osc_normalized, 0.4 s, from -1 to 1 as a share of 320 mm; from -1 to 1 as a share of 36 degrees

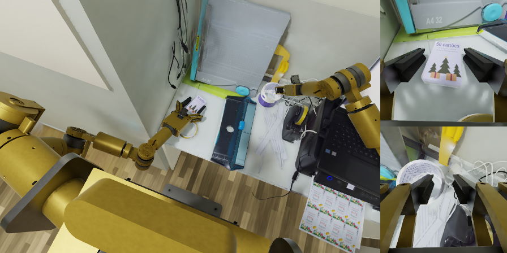R 651 -221 114, 49 13 -86, 42 -90 10, 35. L 496 124 16, 88 -21 -42, -23 -97 0, 68. Camera 18 -27 989, 34 13 -93, 36 -93 0

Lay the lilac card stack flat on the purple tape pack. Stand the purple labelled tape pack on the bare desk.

[0.003, -0.003, -0.040, 0.000, 0.000, 0.000, 0.20, -0.007, -0.017, -0.004, 0.000, 0.000, 0.000, -0.24]
